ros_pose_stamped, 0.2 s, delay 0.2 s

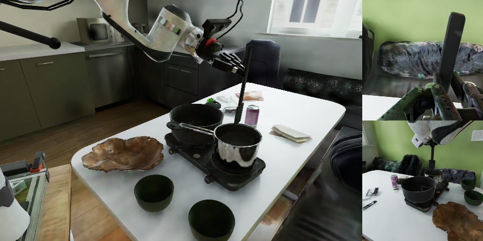R 740 60 386, 47 -79 -39, -86 -51 -1, 21. Camera 296 -521 567, 33 83 -45, 93 -37 0
pose: {position: {x: 0.7402, y: 0.0601, z: 0.3863}, orientation: {x: 0.723, y: -0.415, z: 0.481, w: 0.271}}
gripper: {position: 0.0211}

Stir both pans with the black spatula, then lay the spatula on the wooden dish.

pose: {position: {x: 0.7351, y: -0.0101, z: 0.2867}, orientation: {x: 0.717, y: -0.425, z: 0.479, w: 0.278}}
gripper: {position: 0.0000}
